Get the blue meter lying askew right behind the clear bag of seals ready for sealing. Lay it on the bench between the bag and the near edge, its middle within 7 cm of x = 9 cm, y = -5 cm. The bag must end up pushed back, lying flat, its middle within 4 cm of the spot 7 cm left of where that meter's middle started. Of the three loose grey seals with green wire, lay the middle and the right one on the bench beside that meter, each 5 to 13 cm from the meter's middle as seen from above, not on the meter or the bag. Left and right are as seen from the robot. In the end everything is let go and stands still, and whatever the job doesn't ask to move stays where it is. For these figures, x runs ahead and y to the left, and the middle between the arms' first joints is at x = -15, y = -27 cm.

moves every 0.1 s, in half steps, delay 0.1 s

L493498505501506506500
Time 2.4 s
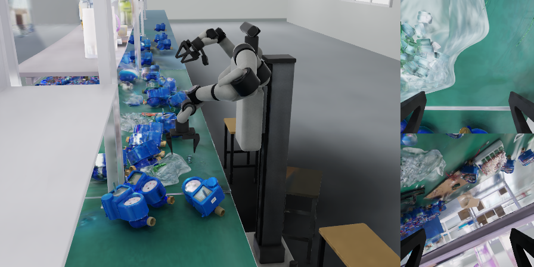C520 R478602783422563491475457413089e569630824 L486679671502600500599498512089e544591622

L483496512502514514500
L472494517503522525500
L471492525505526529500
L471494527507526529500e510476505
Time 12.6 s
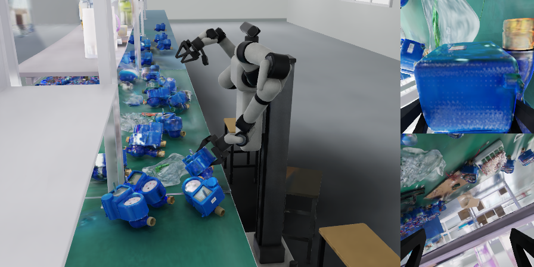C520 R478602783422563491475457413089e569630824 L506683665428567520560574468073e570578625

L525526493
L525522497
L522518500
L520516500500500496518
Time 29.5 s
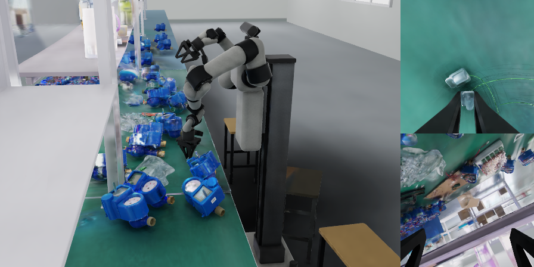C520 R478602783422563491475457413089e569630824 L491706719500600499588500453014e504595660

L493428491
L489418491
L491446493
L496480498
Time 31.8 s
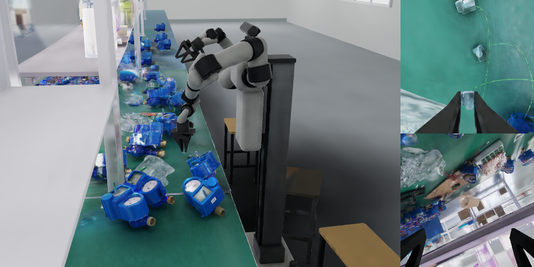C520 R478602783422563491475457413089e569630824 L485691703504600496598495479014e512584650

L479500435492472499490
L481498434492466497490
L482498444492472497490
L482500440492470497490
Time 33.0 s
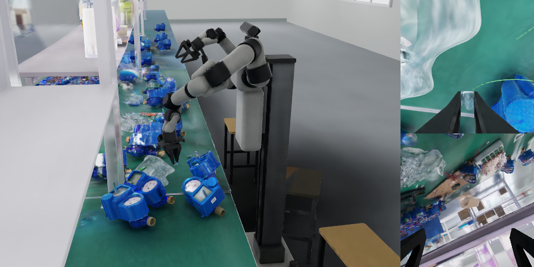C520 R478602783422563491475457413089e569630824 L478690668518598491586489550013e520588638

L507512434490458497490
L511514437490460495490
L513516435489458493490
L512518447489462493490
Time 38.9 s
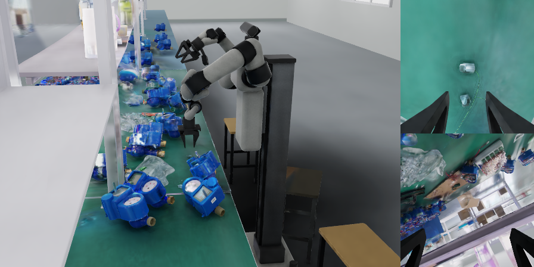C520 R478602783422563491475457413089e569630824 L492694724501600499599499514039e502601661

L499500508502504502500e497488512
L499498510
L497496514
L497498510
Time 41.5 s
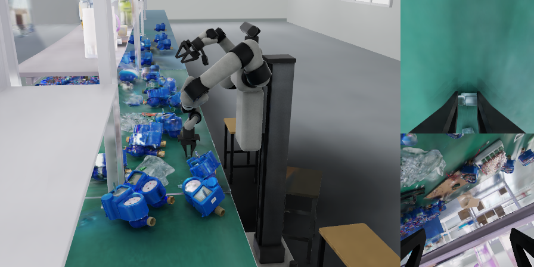C520 R478602783422563491475457413089e569630824 L490706726499600499599501511019e501608666

L502478496
L501454494
L497430492
L489420489
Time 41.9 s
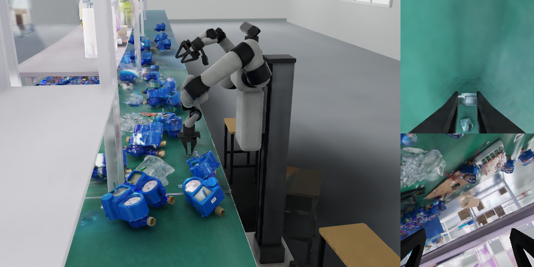C520 R478602783422563491475457413089e569630824 L491701726500600499599500511019e501606664

L493450489
L497482494
L502498496
L502500496
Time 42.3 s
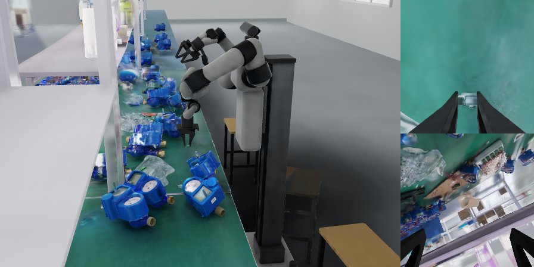C520 R478602783422563491475457413089e569630824 L489693725499600499599501511019e502600662

L502500496
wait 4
L495498473500498498490
L490496447500494498490
L478492427500492500490
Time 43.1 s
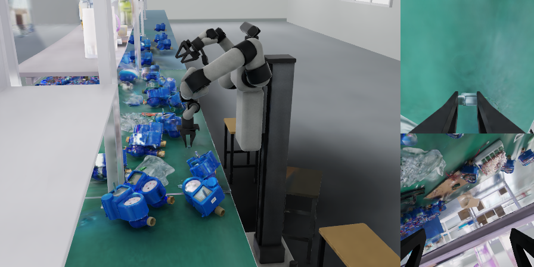C520 R478602783422563491475457413089e569630824 L490693722502600499599498513019e503598660

L480494425500492498490
L479494429500492498490
L479494429500492500490
L481492430500492498490
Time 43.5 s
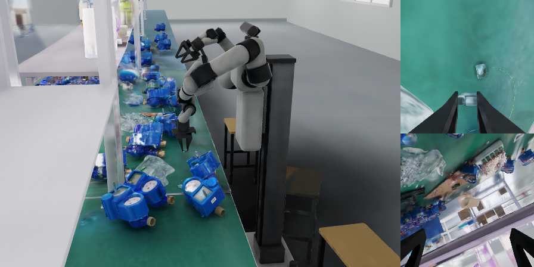C520 R478602783422563491475457413089e569630824 L486692707505600499598495519019e508591652

L482492428498492498490
L478492427498492500490
L480496427500492498490
L478496423500492498490
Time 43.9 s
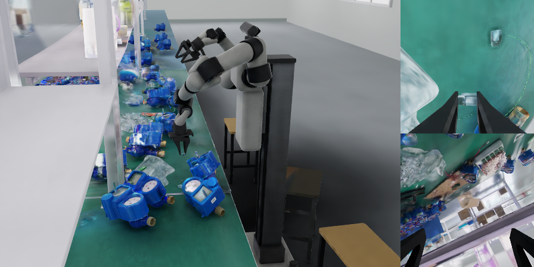C520 R478602783422563491475457413089e569630824 L484691694508600499597492525019e514585646

L478498421498490498490
L480498423498488498490e529492473
L482500426498488498490e527496475
L484504426498486496490
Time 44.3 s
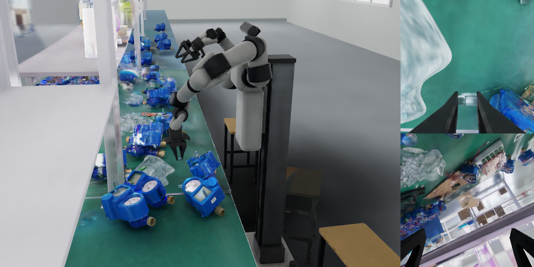C520 R478602783422563491475457413089e569630824 L482690679512599498594490532019e520581641

L488508426499484494490
L490508426499484494490
L496520429499484492490
L499534432499482492490
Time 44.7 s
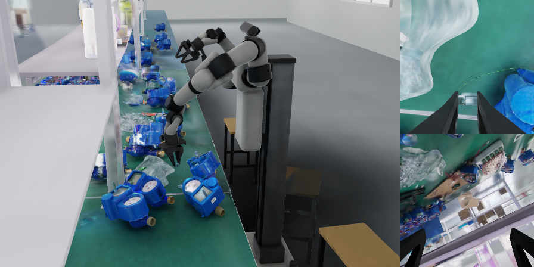C520 R478602783422563491475457413089e569630824 L479691664516599499589486543019e524581638

L503528458501490494490
L506536483
L507550495
L509554495
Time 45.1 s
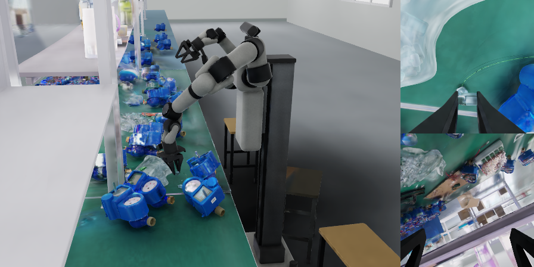C520 R478602783422563491475457413089e569630824 L480697656520598501585482549019e524584637

L506546501
L497528506
L496518504
L492508501500502504514
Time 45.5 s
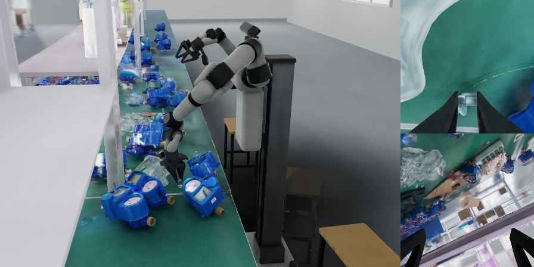C520 R478602783422563491475457413089e569630824 L483704656521598501585481549019e522589637

L492504501500502504509
L492502501500502504508
L492502501
L492502503
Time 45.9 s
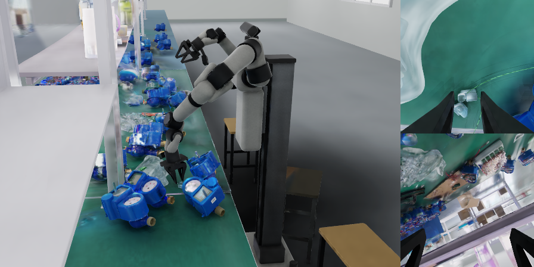C520 R478602783422563491475457413089e569630824 L483705656521598501585482549028e522589637

L494502501
L492478503
L486452502
L480416500
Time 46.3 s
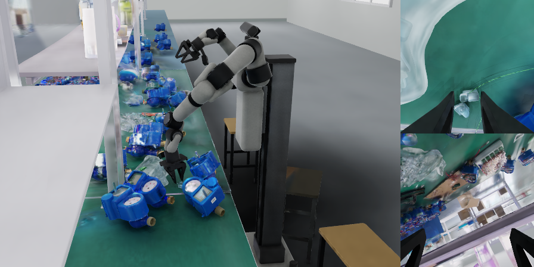C520 R478602783422563491475457413089e569630824 L481703656519598501586483549028e523588637

L478394496
L477384491498498500532
L479384494498500500532e534442500
L484392496498500500520e536450500
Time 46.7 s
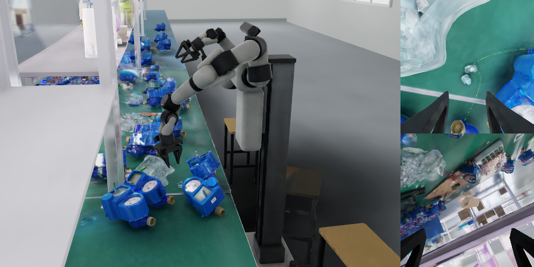C520 R478602783422563491475457413089e569630824 L477684656520598500586483548048e527577638

L484398496
L492438495
L494472497
L504496500
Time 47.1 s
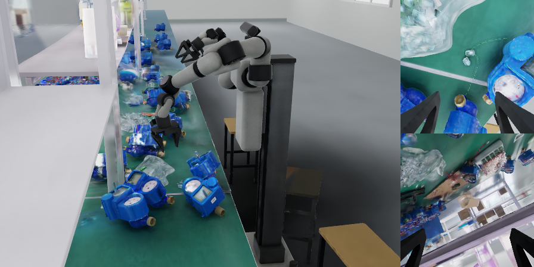C520 R478602783422563491475457413089e569630824 L474668655518598500586484548059e532569638

L506498501
L506498501
hold
hold
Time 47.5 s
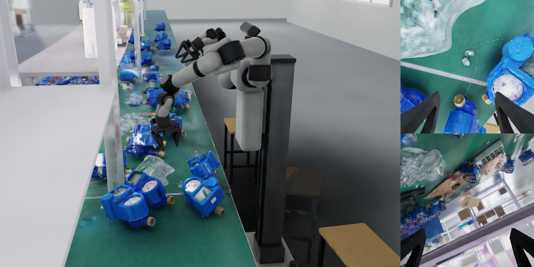C520 R478602783422563491475457413089e569630824 L474668656519598500586483548059e532569638

hold
hold
hold
hold
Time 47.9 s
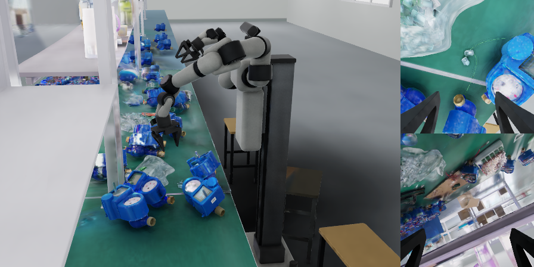C520 R478602783422563491475457413089e569630824 L474668656519598500586483549059e532569638

hold
hold
hold
hold
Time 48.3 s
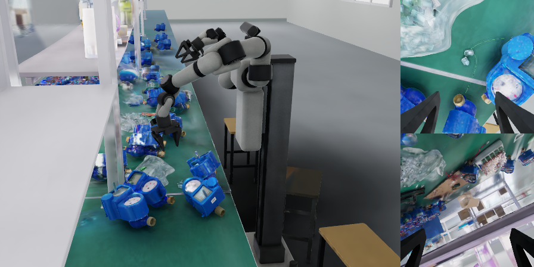C520 R478602783422563491475457413089e569630824 L474668656519598500586483549059e532569638

hold
hold
hold
hold
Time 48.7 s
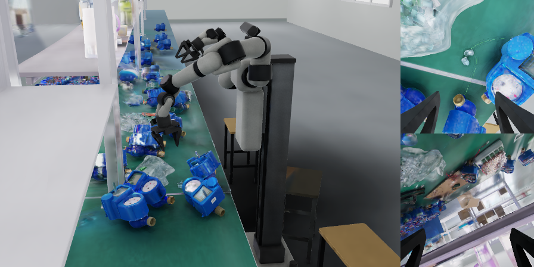C520 R478602783422563491475457413089e569630824 L474668656519598500586483549059e532569638

done
